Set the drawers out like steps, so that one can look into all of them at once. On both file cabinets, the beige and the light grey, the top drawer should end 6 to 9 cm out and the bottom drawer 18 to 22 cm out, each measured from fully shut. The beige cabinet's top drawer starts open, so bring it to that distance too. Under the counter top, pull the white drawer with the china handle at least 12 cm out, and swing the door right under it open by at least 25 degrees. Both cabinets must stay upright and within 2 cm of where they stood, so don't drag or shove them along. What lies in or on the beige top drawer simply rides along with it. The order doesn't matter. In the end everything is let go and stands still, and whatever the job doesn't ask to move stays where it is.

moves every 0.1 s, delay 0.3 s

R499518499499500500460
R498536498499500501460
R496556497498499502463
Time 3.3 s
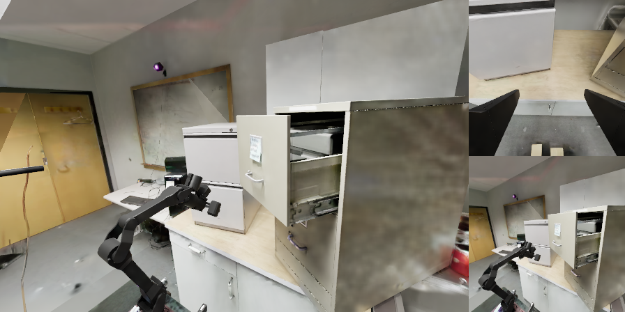C513 R470613457543563565583500445086

R495564496498499501484
R495569496498500501505
R496568496498500501500
R497567496
R497569497498499501500
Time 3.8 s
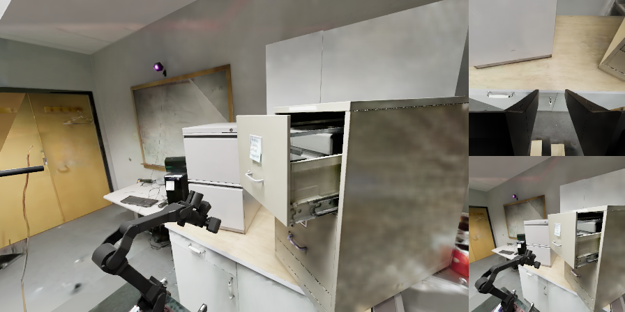C513 R468637456541565564584500446034

R499569500
R501568501498500501500
R503568504498500501500
R506567506498501501500
R509567509498501501500
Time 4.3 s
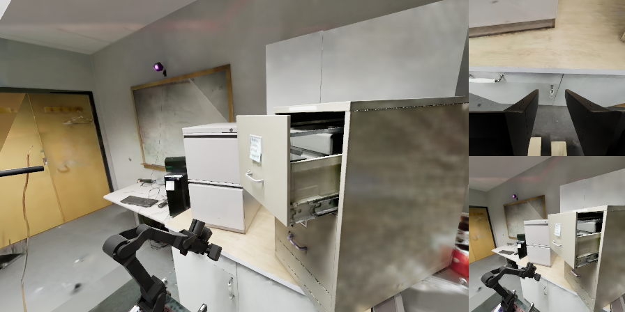C513 R466675454539568562584500446035

R511566510498501502500
R514565513498501501500
R517564516498501501500
R518561518498501501500
R518559518498501502500
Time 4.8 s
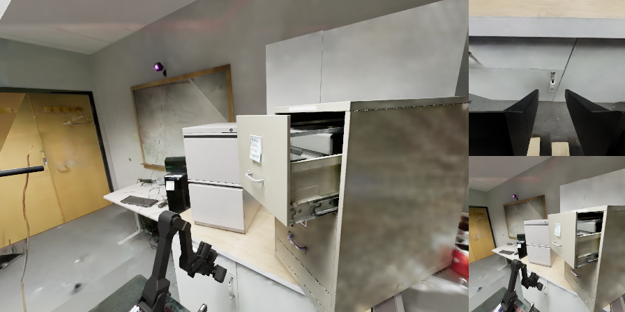C513 R470705458538571558583500445035

R516546516
R512535512499501501500
R506518506
R502506502
hold
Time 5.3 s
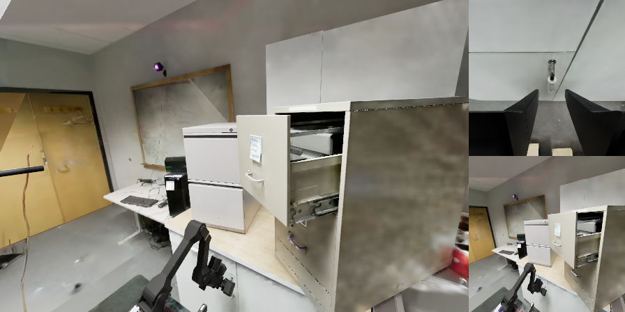C513 R478733466538574555582500443035

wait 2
R506509507
R510519514501500499500
R513523516
R512521515
R508512509500500500485
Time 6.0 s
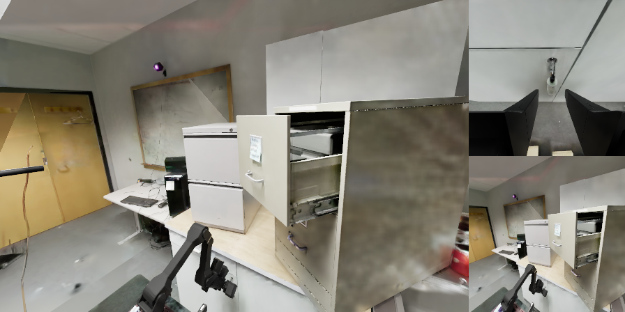C513 R480739468538574555582500443035

R502504503500500500485
R500500501500500500488
hold
R501501500500500500490
R501501501500500500494
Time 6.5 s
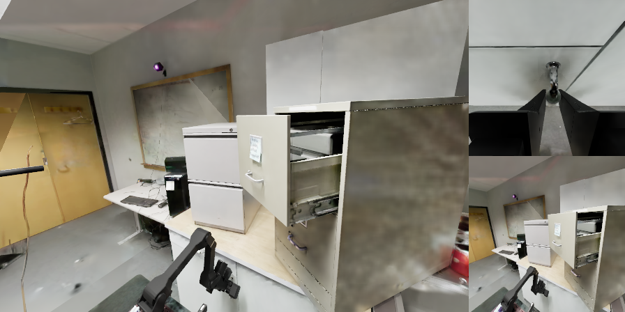C513 R484745473538574556582501443016

R495501493498502501489
R490501487496504503490
R481502475493506506490
R474501469491508508490
R467502462488510510491
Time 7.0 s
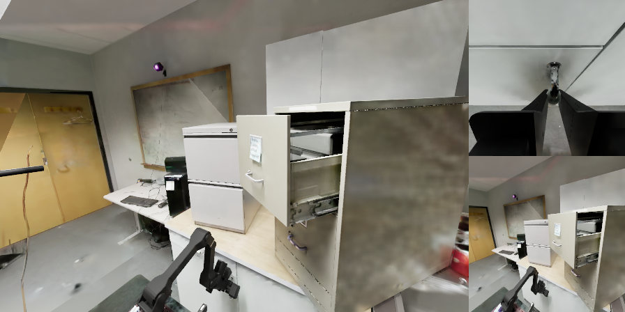C513 R483745472538575554582500443010

R463502460487511511491
R459502460487511513491
R458502461487512514491
R456501462488512514491
R455501464489511514491
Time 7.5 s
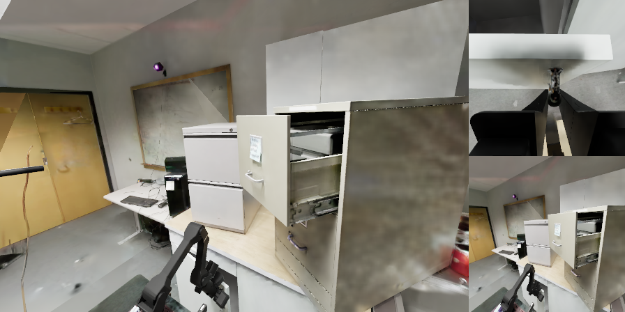C513 R468746455532588533572500431010

R454501467489511514491
R453500469490511514491
R456499473491511513491
R458499476493510513491
R469499483494507510491
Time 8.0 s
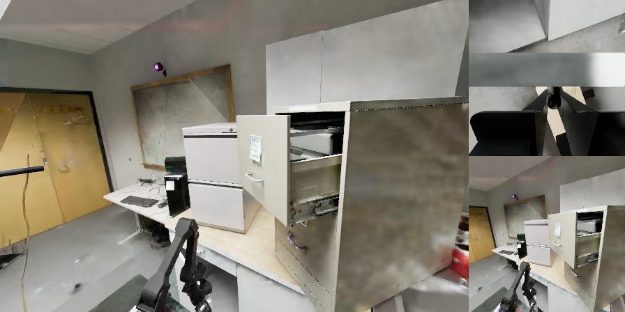C513 R446746438515598510557500418009

R478499488496505507491
R489499495498503504491
R496499498
hold
hold
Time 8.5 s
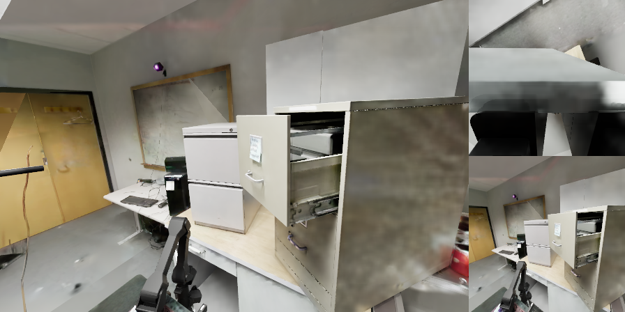C513 R430746429498600499546500411009

hold
R500499500500500500525
R500498500500500500525
R500487501501500500522
R500479499
R494466508501496499500
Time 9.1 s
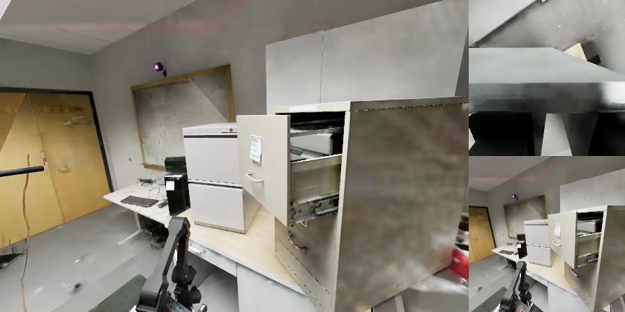C513 R429745429497600499545500411023

R489457517501493499500
R484458534504491498500
R482463546508492497500
R487468557515503495500
R494470560520515493500
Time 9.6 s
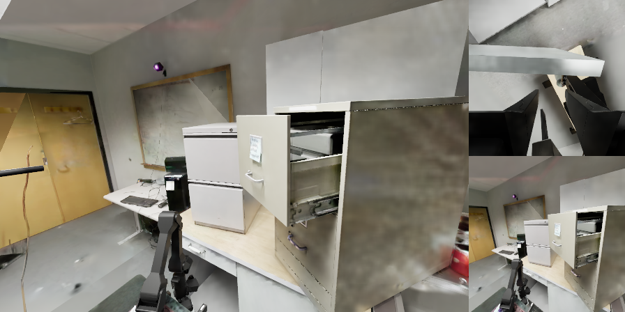C513 R426730434498600500551501414035

R500474561525524496500
R501477561528526498500
R503481558530526502500
R503484556531524504500
R505488552532523508500
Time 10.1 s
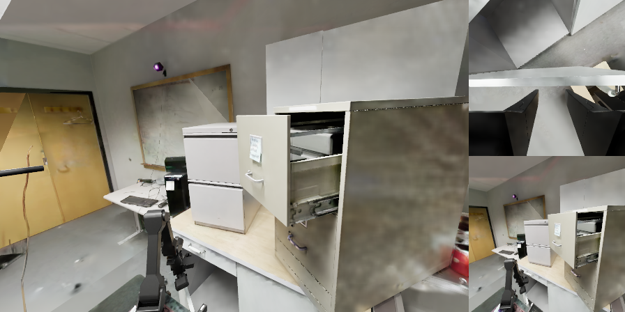C513 R422716462510595530535525410035

R504489550532522510500
R503490547531520512500
R504491544530518513500
R503493534524513511500
R502496525518509508500
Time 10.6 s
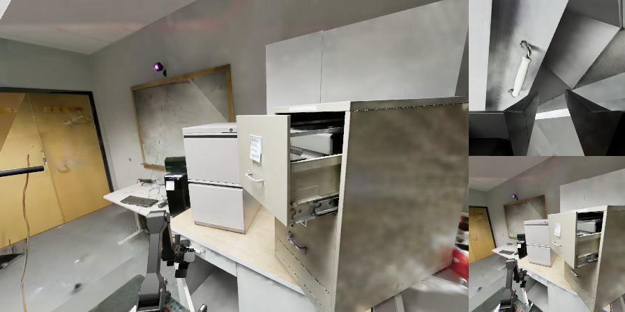C513 R424709489522569569494572430035

R501499512509505504500
R500500504503502501500
hold
hold
hold
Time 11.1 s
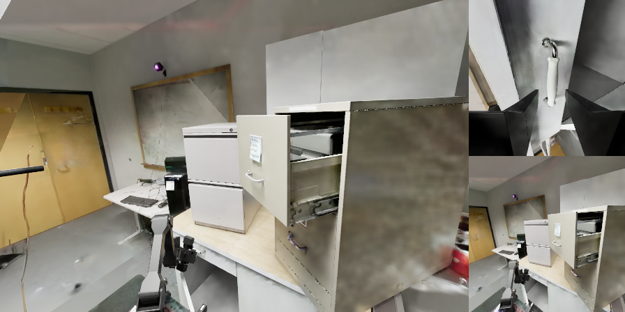C513 R426707502528548583473587459035

R504506509499501500500
R507511518
R508513521499502500500
R507513519
R503508512499501500485
R502504504499501500485
R500501500500500500488
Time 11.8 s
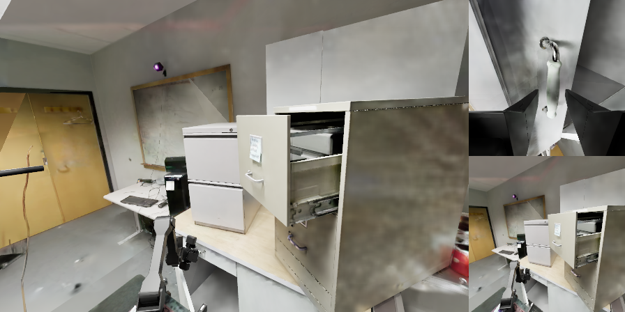C513 R428712510530549582472587459035

hold
R500501500500500500489
R500501500500500500494
R496501495498500501490
R492501489497500503491
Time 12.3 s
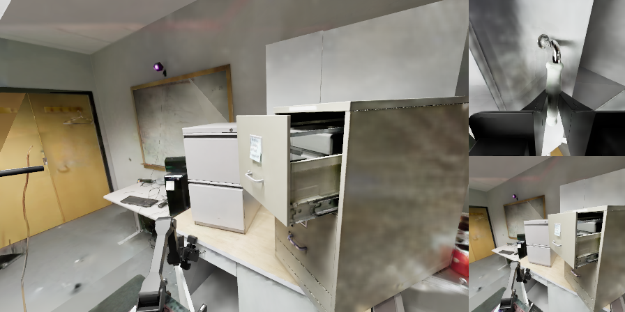C513 R429712511530549582472587459011

R487502480494500504491
R483503474492499505491
R480504469489500507491
R478504466488501507491
R477503465487501507491
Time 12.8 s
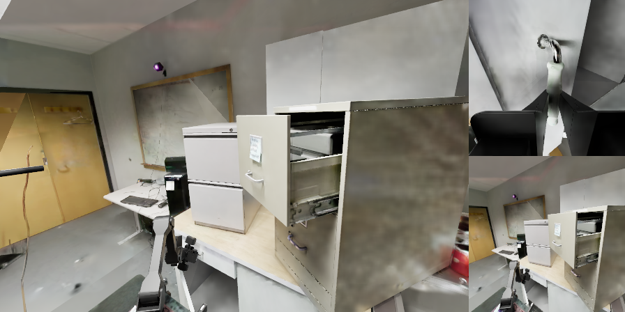C513 R425712506529554579469583455009

R476504464486501507491
R479504466487502506491
R480503469489502505491
R485503476491501504491
R488503481493500503491
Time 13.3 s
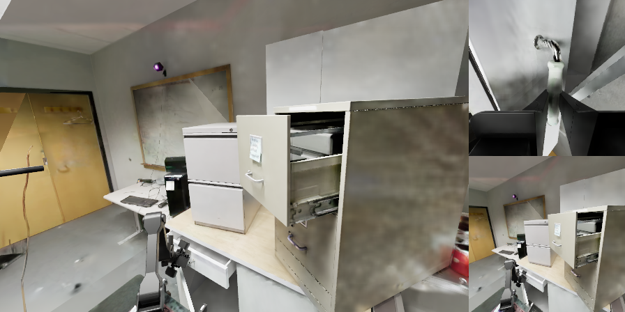C513 R415712490523571566459569440009

R495503490496500501491
R498502495
R499502498
R499503497
R499502498
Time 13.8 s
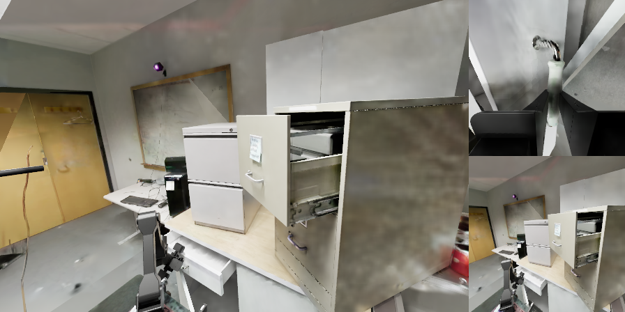C513 R409712482521579558455560434009

R500502497
R499502498
R499502498
R499502498
R500502498
R500502498
R500502499
R500502499
R500501498
R499501498499500500517
R499500498499500500517
R497493492500499501515
R496482489501498500500
R498464484503496500540
R501451481505494500540
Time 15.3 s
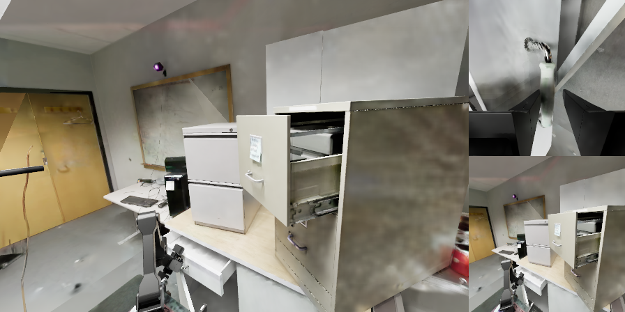C513 R408713479520581555455558432028

R513443490512494499540
R522440501517495499525
R529437507519496497512
R529437508520496495500
R533438508521498493500
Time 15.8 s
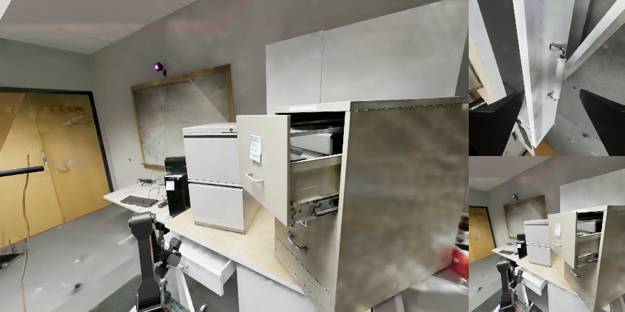C513 R410693473515574565460565435079

R535439508521500493500
R539442508521502492500
R542445508521504492500
R544448509521506492500
R547450509520507492500
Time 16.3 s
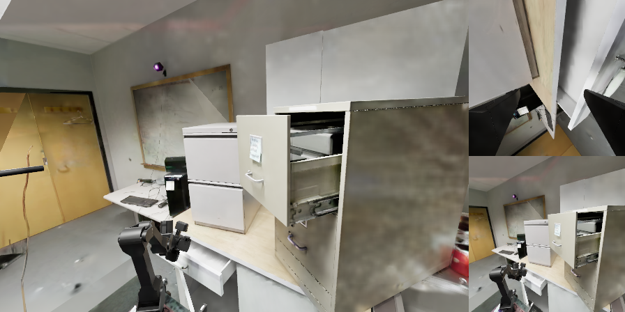C513 R426664477518547586469586459085

R549451509520507492500
R551453509520507491500
R553456509519507491500
R553457509518507491500
R554458509517506489500
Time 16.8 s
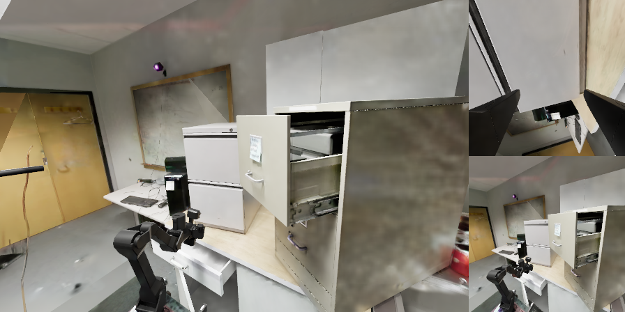C513 R452638482532509594481598497085

R553460509517505488500
R553460509516505487500
R552460510515504486500
R547460516513502486500
R542461522513501487500
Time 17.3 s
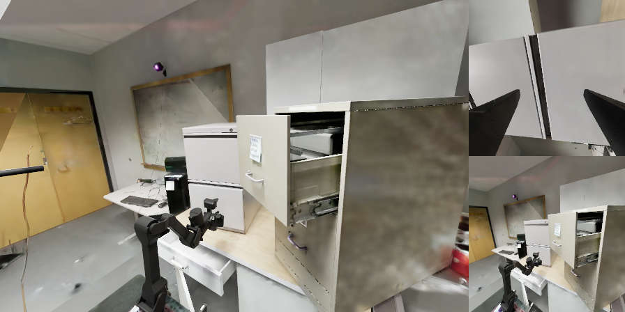C513 R476621487539479590497597523085

R527468524510500490500
R517476521508500493500
R506487512504500496500
R502494503
R501496499
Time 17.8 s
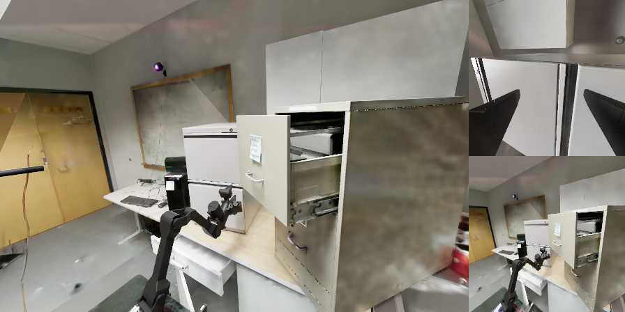C513 R497604498534454582517589543085

R501497499
R500497499
R500497499
R501497499
R500498499
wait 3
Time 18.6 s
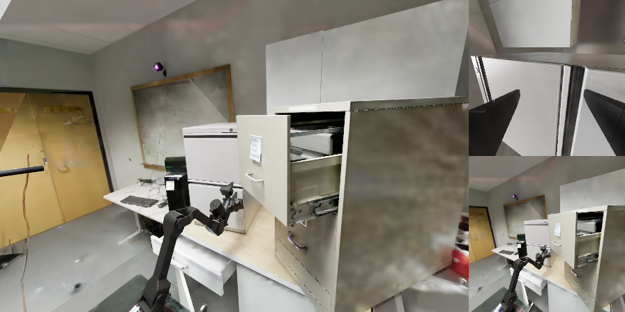C513 R497603499533452582518588544085

hold
R504493507
R507487515501499500500
R509484518
R510486518
R505486508
R500486498
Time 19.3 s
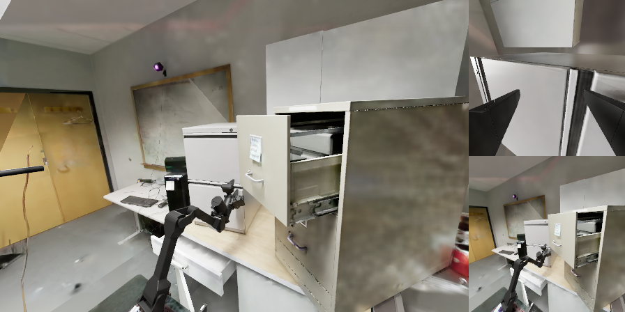C513 R499599502532451581519587545085

R498489494501500501500
R498489494
R495490488
R494492483
R490494475501500499500
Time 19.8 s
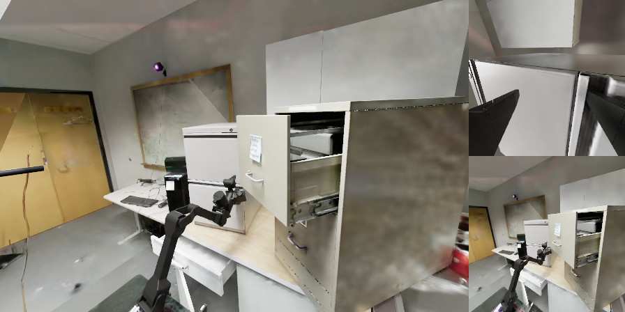C513 R501596505533454582517589543087

R488493469
R486494464
R486494463501500499500
R485494463
R485493463501500499500
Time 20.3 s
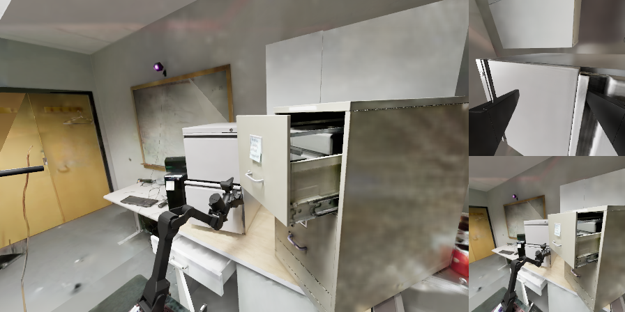C513 R497596495533455583516589543087

R485493463
R485494463500501499500
R485494463501502500500
R485494463
R486494466502502500500
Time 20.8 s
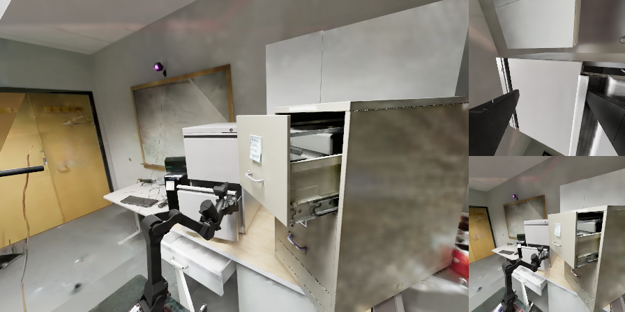C513 R490596478534456583515590541087

R487493468502503500500
R490493475502503499500
R492493482
R497501494
R501511505
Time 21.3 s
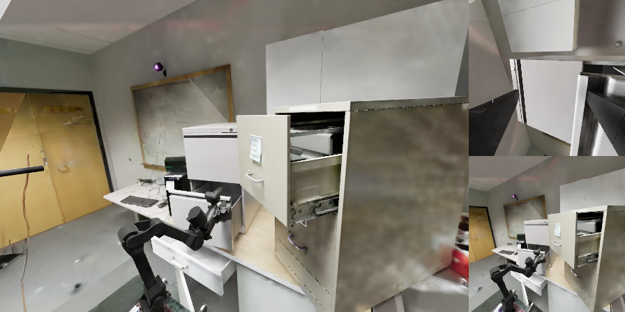C513 R484596462538457582515590541087

R501507505
R500503501
hold
hold
hold
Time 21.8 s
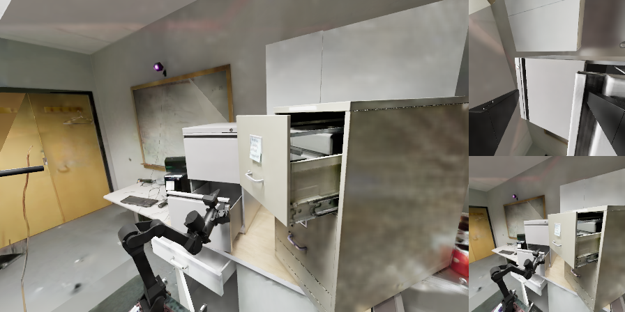C513 R482597460537453580517588544087

hold
R497504493
R494509485500501501500
R489516477500502502500
R485519472500502502500
R485494479497505495500
R486467487493508488500
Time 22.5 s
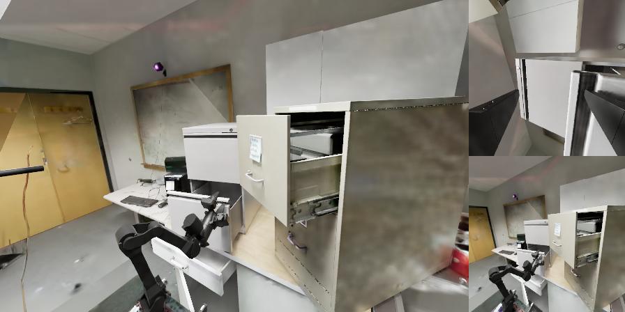C513 R481600456539454580517589543087

R488446499488510481500
R492437505487510479500
R501442523486509475500
R511455537485509473500
R520471551485509471500
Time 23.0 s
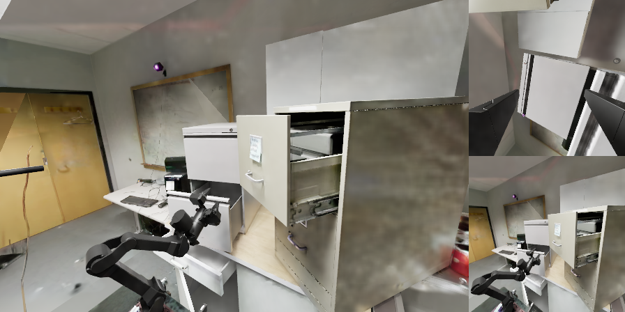C513 R475587449540455580537588530087

R526480556486509471500
R529487560487509472500
R529486560487508472500
R528483557490507476500
R528483556492506480500
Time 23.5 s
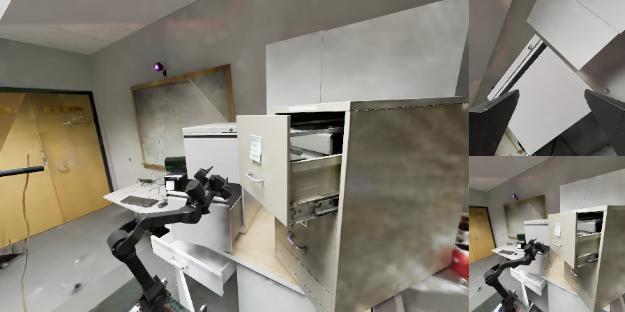C513 R485569474531460586580560499087

R523485543495503488500
R518488532497501495500
R509493515
R503498505
hold
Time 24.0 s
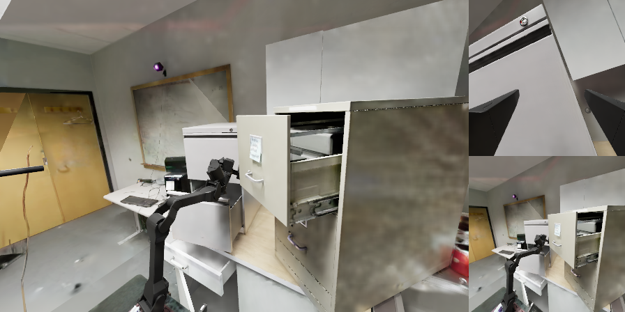C513 R497562497526464589593533486087

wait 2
R503500510500499499500
R505500521500498499500
R506499525500497499500
R506499525
R499500516500498500500
